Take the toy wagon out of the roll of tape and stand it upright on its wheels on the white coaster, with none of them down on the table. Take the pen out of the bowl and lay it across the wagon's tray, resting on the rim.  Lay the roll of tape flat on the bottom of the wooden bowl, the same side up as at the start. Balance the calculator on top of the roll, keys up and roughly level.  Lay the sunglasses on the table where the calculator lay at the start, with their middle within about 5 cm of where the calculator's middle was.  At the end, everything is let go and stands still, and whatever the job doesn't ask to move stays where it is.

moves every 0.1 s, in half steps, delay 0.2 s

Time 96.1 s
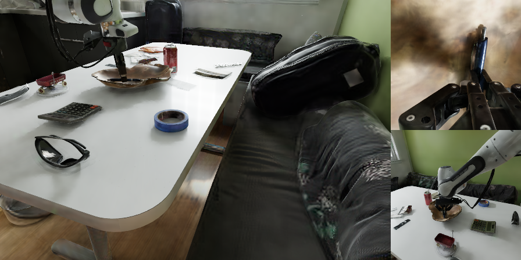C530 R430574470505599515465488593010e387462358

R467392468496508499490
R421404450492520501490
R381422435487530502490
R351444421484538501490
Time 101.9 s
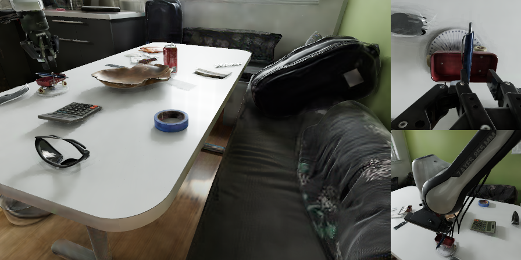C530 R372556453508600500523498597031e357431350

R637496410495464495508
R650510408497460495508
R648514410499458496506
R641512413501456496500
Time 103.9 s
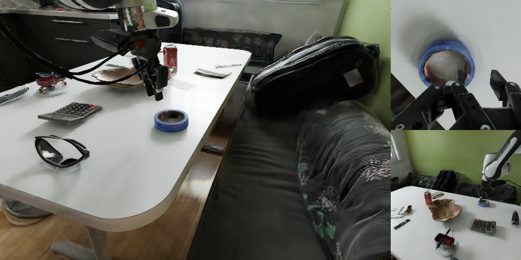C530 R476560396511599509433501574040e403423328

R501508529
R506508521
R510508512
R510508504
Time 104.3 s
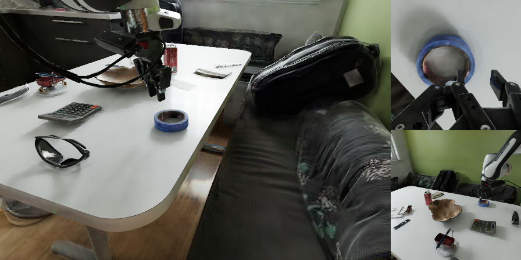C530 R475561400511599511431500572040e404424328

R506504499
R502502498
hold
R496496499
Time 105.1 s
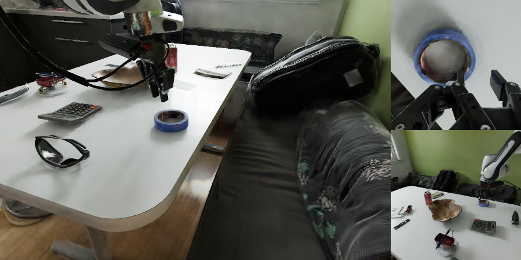C530 R476562401511599511431500572040e406426328

R497498495
R497498495
R496498497
R498496498
R498496498
R498496498
R502518500
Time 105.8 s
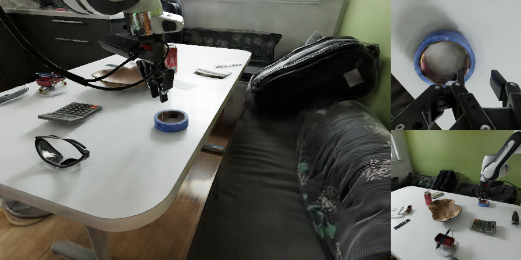C530 R476563400511599510431500572040e406426328

R504536503
R505550505
R507546505
R512546510
R516542515
R519540518503500494500
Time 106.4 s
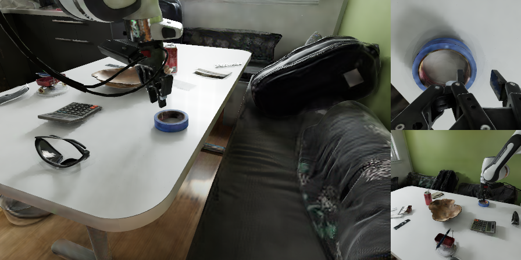C530 R475567399509599509431500572040e407428329

R519538518505500495500
R519538518505500495500
R517536517505500495500
R518534515505500495500
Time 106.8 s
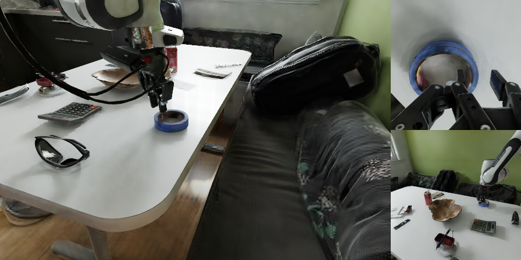C530 R475571400509599509431500572040e408431330

R518532515505500495500
R516526515505500495500
R516522515503500494500
R516516513503500494500
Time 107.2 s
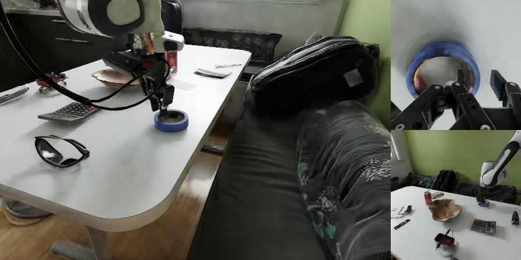C530 R476573400509599509431500572040e409433331

R514514513503498494500
R514514513503498494500
R512514510503500494500
R510514510
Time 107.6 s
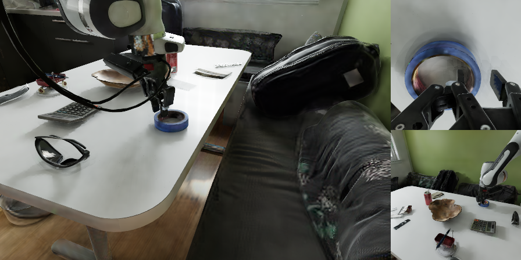C530 R477574401509599509431500572040e410434332

R507512505
R505506505
hold
R502496500
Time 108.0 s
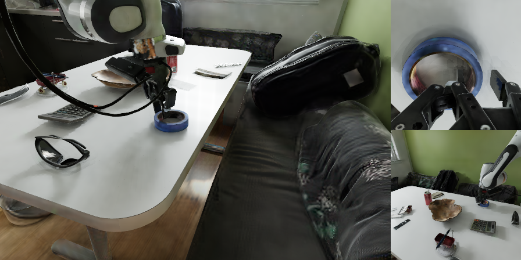C530 R478576402511599510431500572040e410435333

R500496498
R498496498
R496498497
R496498497
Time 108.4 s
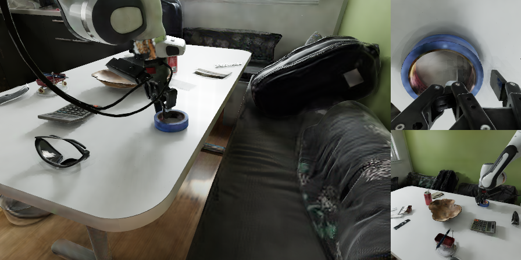C530 R478576402512599510431501572040e410436333

R496498497
R496498497
R496498497
R496498497
R496498497500500502460
R496498497500500502460
R496490497500500502463
R496484497500500502473
R496460497500500502482
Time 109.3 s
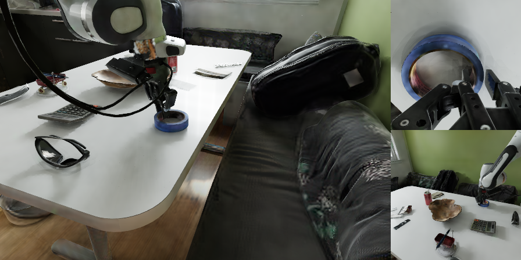C530 R478576402512599510431501572017e410435333

R494436497500500502487
R487410502500498502487
R477390506499496504487
R449406538497490504490
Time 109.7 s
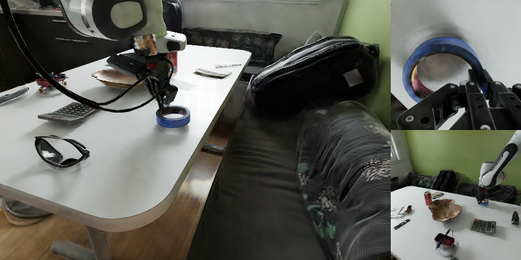C530 R479568404513598511431501572013e408432332

R423430568497486504490
R400462596497480504490
R389484615495478503490
R394494622495476503490
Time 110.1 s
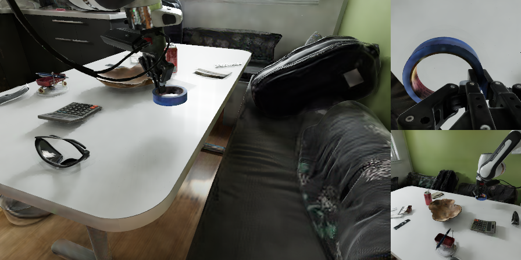C530 R472558412512598513427500569012e403427332

R405496628496476501490
R414502631496476499490
R422506633496478499490
R422510635496478499490
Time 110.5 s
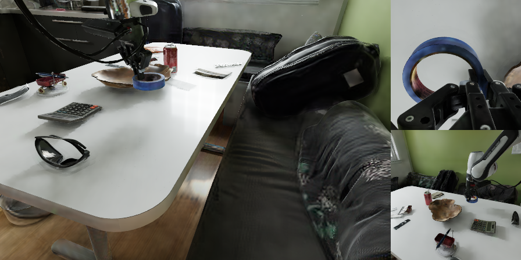C530 R453556431510599514419500559012e397428337

R423510639496478499490
R423510641498478500490
R422510643498478500490
R427514638498478500490
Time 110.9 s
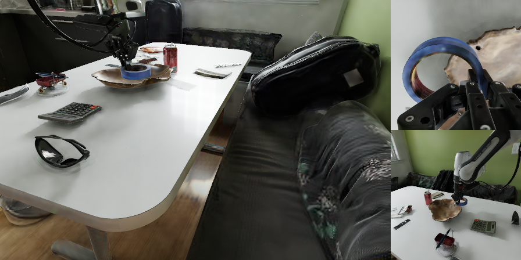C530 R438555450508599514413500549012e392435345

R430520634498480500490
R456546604498484500490
R479572575498490500490
R503582543498494500490
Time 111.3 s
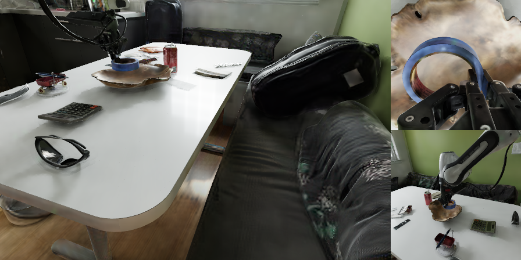C530 R424556468506599515408500539012e389446352

R518580523
R522560514
R518540511
R516524511
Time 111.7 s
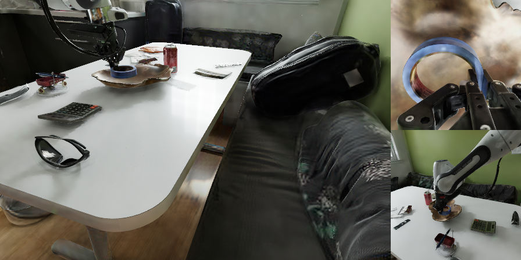C530 R422567472506599514407500538012e388456356

R514518511
R515512509
R513510506
R511510504
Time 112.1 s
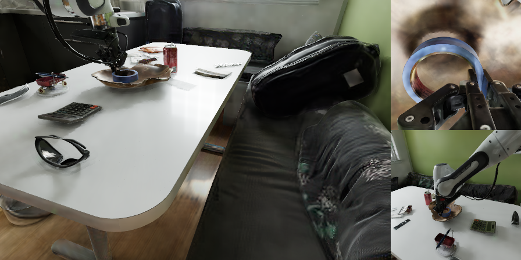C530 R423569473506599515408500538012e388460357

R511508504
R510508502
R510508502
R508508501
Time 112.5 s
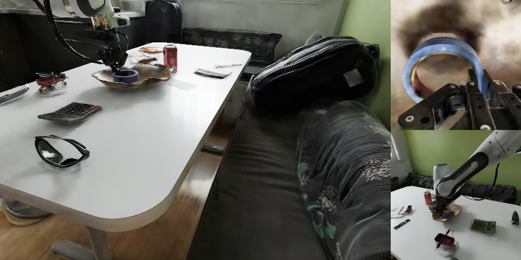C530 R423569473506599515407500538012e388461357

R506506501
R504504501
hold
hold
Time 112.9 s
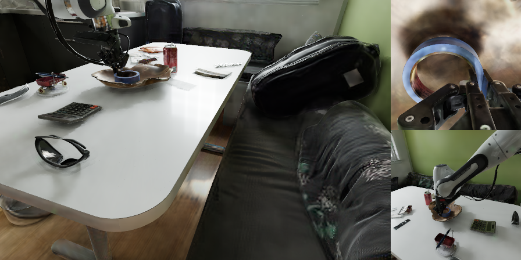C530 R424571474507599514407501537012e389462358

hold
hold
hold
hold
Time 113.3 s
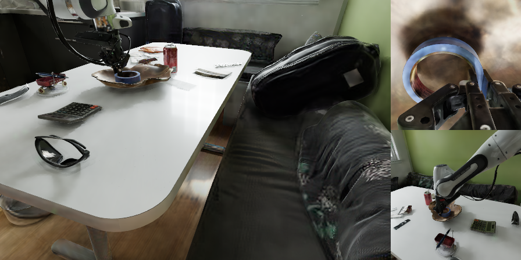C530 R424571474506599514407500537012e389463358

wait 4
R501498496500500500519
R501498496500500500519
R501498496500500500519
R500498498500500500517
R498498498500500500508
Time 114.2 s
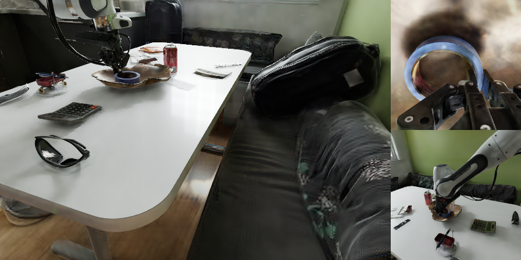C530 R424571474506599514407500537023e389463358

hold
hold
hold
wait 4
R500490500
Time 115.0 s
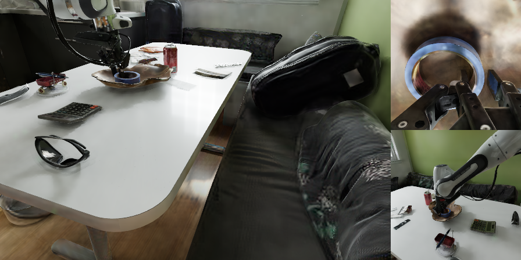C530 R424571474506599514407500537032e389463357

R500484498
R498460498
R499438494
R496420475499506504500
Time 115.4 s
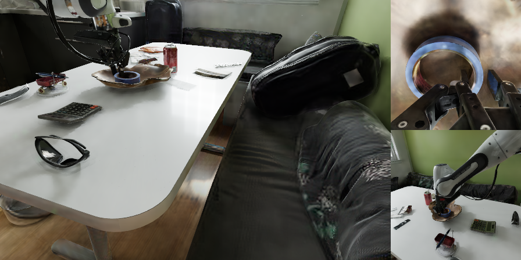C530 R424569474506599514407500536032e389460357

R492410452500512510500
R486434404500530522507
R479462362502546535507
R477486331505558541505
